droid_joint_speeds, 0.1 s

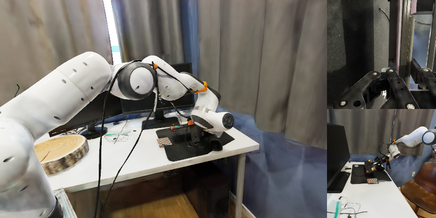R joints -4 59 -5 -73 86 117 -35, 803 90 102, 39 82 -43, 21 37 90, 27. Camera 61 -472 533, 63 71 -32, 72 -68 -9

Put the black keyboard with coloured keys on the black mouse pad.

[-0.01, 0.24, 0.01, 0.17, 0.04, 0.01, -0.06, 1.00]
